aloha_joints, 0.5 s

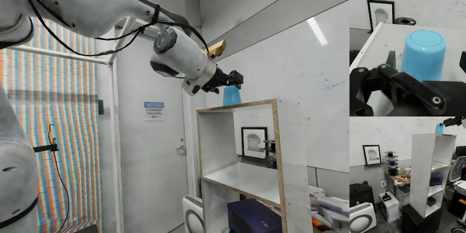R joints 12 -17 -19 -124 100 166 68, 643 -115 369, 96 15 -24, 16 -99 2, 88. Camera 139 -447 254, 57 82 4, 82 -57 -6
[0.202, -0.297, -0.333, -2.167, 1.748, 2.894, 1.189, 1.00]

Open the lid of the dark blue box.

[0.154, -0.573, -0.320, -2.418, 1.570, 2.921, 1.306, 1.00]
